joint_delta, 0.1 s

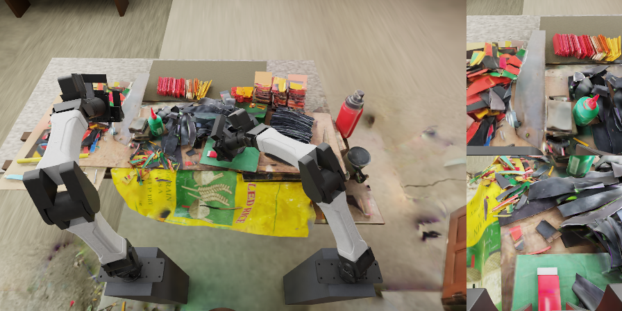R joints 38 138 110 -22 -30 -29, 414 74 22, 13 74 -66, 98 -19 -2, 40. L joints 17 103 92 -31 14 12, 470 451 182, 76 -2 -65, -2 -100 0, 74. Camera -119 29 879, 53 0 -85, 0 -100 1

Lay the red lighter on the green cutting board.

R500489525463500500501 L500500500500500500501
